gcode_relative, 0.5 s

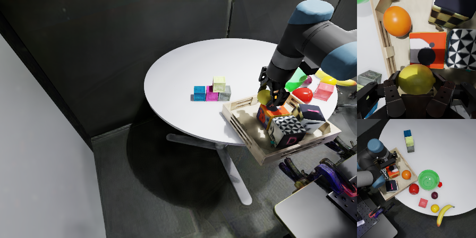R 460 81 131, 16 -4 -99, -95 26 -17, 56. Camera 126 542 548, 66 -23 -71, -41 -91 -8

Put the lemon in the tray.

G91 G1 X-0.7 Y7.4 Z0.4 A0.0 B0.0 C0.0 S16.9
